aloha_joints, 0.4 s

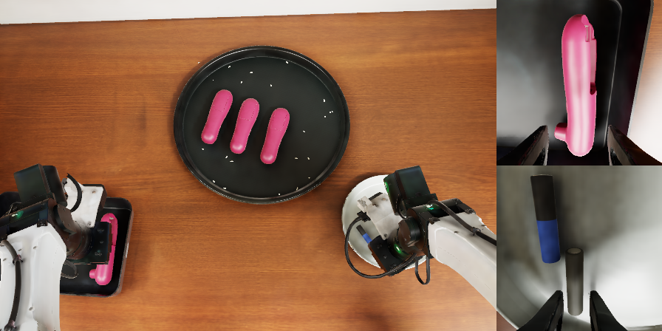R joints 12 87 37 -38 -2 -18, 214 -194 20, 3 5 -100, 52 -86 -2, 18. L joints 24 78 45 -50 2 23, 215 333 81, 12 1 -99, -1 -100 -1, 40. Camera 29 37 925, 37 3 -93, 0 -100 -3
[0.418, 1.358, 0.778, -0.871, 0.031, 0.406, 0.43, 0.214, 1.517, 0.647, -0.672, -0.035, -0.311, 0.19]

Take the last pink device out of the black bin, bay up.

[0.418, 1.358, 0.778, -0.871, 0.031, 0.406, 0.42, 0.213, 1.528, 0.652, -0.666, -0.044, -0.313, 0.20]
